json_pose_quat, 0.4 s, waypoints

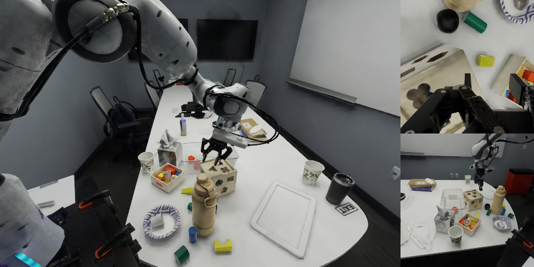R 592 -87 212, -33 17 -93, -66 66 36, 52. Camera 158 -478 657, 61 64 -46, 72 -69 0
{"arm": {"position": [0.592, -0.087, 0.212], "rotation": [0.120, 0.386, -0.903, -0.147], "gripper": 0.052}}

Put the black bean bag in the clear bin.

{"arm": {"position": [0.550, -0.157, 0.157], "rotation": [0.138, 0.440, -0.867, -0.189]}}
